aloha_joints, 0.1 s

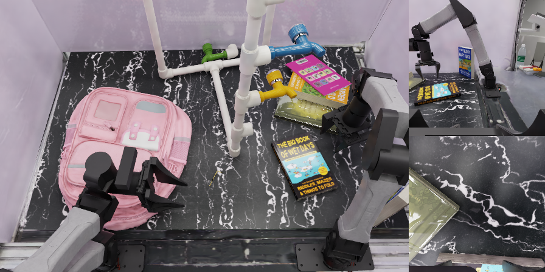R joints -13 113 85 -65 -1 54, 331 -343 51, -4 3 -100, -92 -39 2, 71. L joints -17 44 13 29 79 1, 119 95 172, -11 -99 -1, -99 11 2, 52. Camera -175 17 953, 51 2 -86, 0 -100 -3
[-0.301, 0.776, 0.222, 0.515, 1.382, 0.020, 0.70, -0.232, 1.970, 1.490, -1.137, -0.020, 0.943, 0.96]

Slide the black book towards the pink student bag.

[-0.301, 0.776, 0.222, 0.515, 1.382, 0.020, 0.71, -0.255, 1.930, 1.459, -1.129, -0.022, 0.913, 0.97]
